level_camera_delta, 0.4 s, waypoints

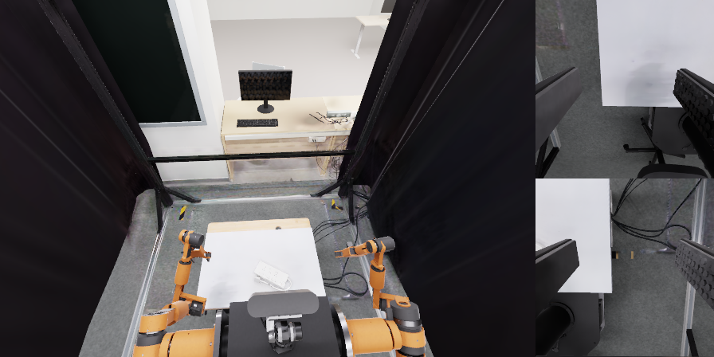R 409 1179 458, -4 96 27, 100 3 6, 73. L -378 1240 452, 2 100 1, 100 -2 5, 73. Camera 1511, 0 76 65, 100 0 0

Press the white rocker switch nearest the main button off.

R466522496498505503489 L523524496506505500499
